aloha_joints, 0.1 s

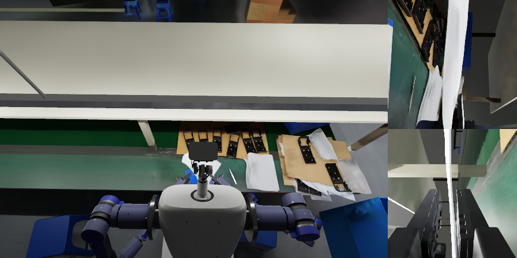R joints -60 56 44 -112 29 -13 71, 301 -74 159, 67 74 -2, -1 -2 -100, 9. L joints 77 93 -49 -109 -12 3 -55, 283 67 171, 77 -62 -13, 10 -8 99, 82. Camera -94 32 1398, 52 0 -85, 1 -100 0
[1.339, 1.621, -0.862, -1.896, -0.210, 0.050, -0.961, 1.00, -1.053, 0.979, 0.760, -1.961, 0.503, -0.228, 1.242, 0.11]

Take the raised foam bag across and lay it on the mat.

[1.339, 1.621, -0.862, -1.896, -0.210, 0.050, -0.961, 1.00, -1.055, 0.977, 0.763, -1.968, 0.511, -0.224, 1.246, 0.00]
